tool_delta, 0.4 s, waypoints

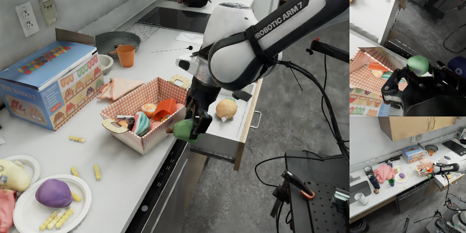R 44 529 566, -24 97 -7, 21 -2 -98, 60. Camera 819, 0 65 76, 100 0 0

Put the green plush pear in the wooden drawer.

R642396489496491522461
